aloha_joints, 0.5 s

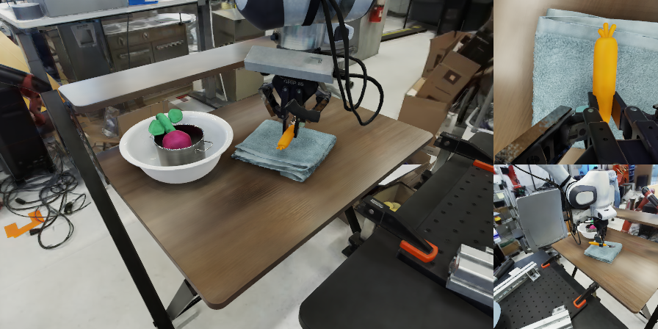R joints 45 43 -37 -117 47 147 37, 576 61 59, 2 0 -100, 88 47 2, 18. Camera 212 476 374, 62 -51 -59, -64 -77 -1
[0.787, 0.753, -0.651, -2.040, 0.816, 2.561, 0.653, 0.21]

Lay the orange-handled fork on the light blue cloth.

[0.751, 0.826, -0.622, -1.963, 0.826, 2.534, 0.679, 0.00]
